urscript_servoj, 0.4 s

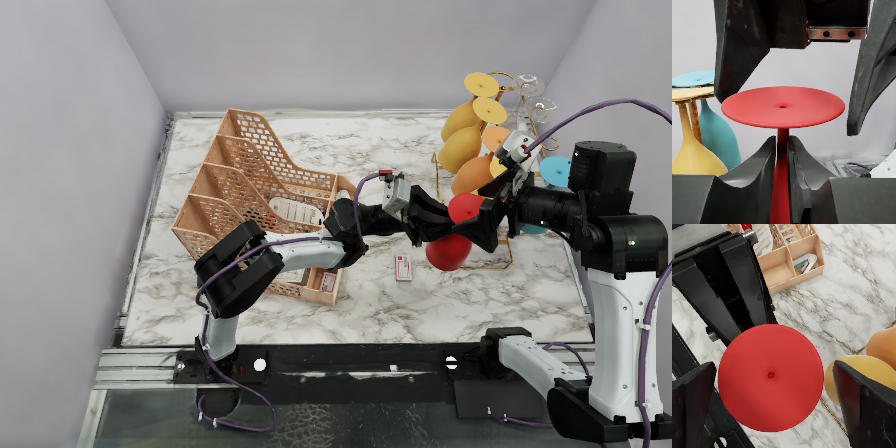R joints 2 57 89 -70 -43 -28, 192 -192 376, 53 72 -45, 80 -60 -1, 87. L joints -57 109 65 79 37 -24, 191 -182 335, -14 -88 46, -99 16 1, 10. Camera -167 46 973, 48 0 -88, -1 -100 0
servoj([0.0391, 0.9938, 1.5588, -1.2233, -0.7592, -0.4939]) # right
rq_move(2) # right
servoj([-0.9875, 1.9107, 1.1412, 1.3854, 0.6445, -0.4106]) # left
rq_move(226) # left

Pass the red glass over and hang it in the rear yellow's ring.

servoj([0.0397, 0.9936, 1.5588, -1.2254, -0.7653, -0.4898]) # right
rq_move(149) # right
servoj([-0.9875, 1.9108, 1.1414, 1.3828, 0.6386, -0.4106]) # left
rq_move(255) # left
